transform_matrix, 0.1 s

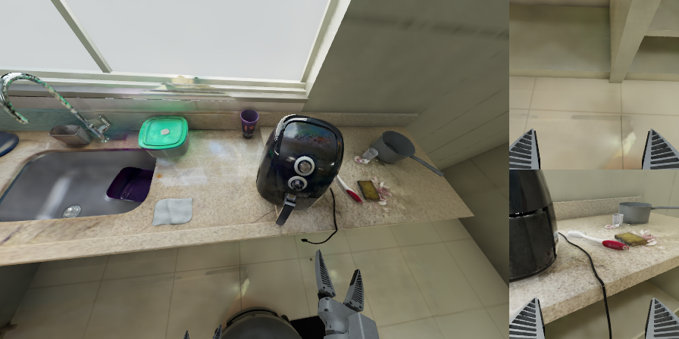R 615 -242 75, 79 -49 -38, -53 -85 0, 119. L 427 225 -234, 48 -1 -88, 1 -100 2, 119. Base. Camera 674 81 625, 48 -15 -86, -12 -99 10
right matrix: 0.318 -0.530 0.786 0.615 -0.198 -0.848 -0.492 -0.242 0.927 0.001 -0.375 0.075; gripper: 0.119
left matrix: 0.878 0.007 0.479 0.427 0.016 -1.000 -0.013 0.225 0.479 0.019 -0.878 -0.234; gripper: 0.119
base: 0.000 0.000 0.000

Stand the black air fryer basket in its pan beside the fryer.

right matrix: 0.319 -0.530 0.786 0.615 -0.197 -0.848 -0.492 -0.242 0.927 0.002 -0.375 0.075
left matrix: 0.878 0.007 0.478 0.427 0.016 -1.000 -0.013 0.225 0.478 0.019 -0.878 -0.234
base: 0.004 0.001 0.012
